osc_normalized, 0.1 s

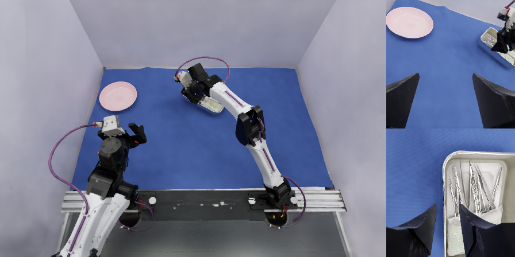R 501 36 72, 44 39 -81, 83 -52 20, 38. L 226 284 230, 98 4 -19, 10 -96 27, 86. Camera -176 54 952, 49 -2 -87, 0 -100 2

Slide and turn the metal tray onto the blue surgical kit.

[-0.002, 0.001, -0.018, 0.000, 0.000, 0.000, 0.12, 0.000, 0.000, 0.000, 0.000, 0.000, 0.000, -1.00]
